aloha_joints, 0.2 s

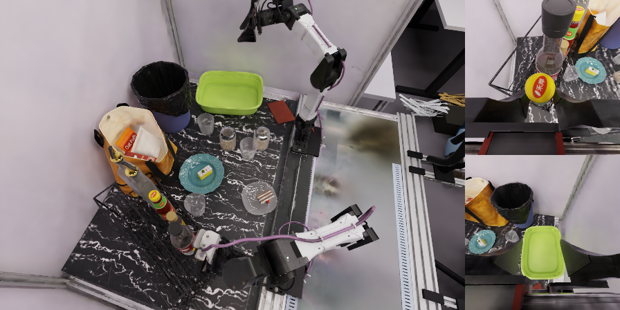R joints -41 89 105 -40 -48 -18, 378 -472 404, 95 18 -26, 18 -98 -1, 86. L joints 37 48 57 -36 38 17, 259 381 289, 93 -8 -36, -8 -100 1, 49. Camera 142 451 972, 15 -49 -86, -96 -28 0
[0.639, 0.839, 1.002, -0.632, 0.666, 0.298, 0.57, -0.710, 1.547, 1.829, -0.705, -0.844, -0.311, 1.00]

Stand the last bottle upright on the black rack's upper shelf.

[0.646, 0.859, 0.948, -0.586, 0.715, 0.323, 0.09, -0.710, 1.547, 1.829, -0.705, -0.844, -0.311, 1.00]
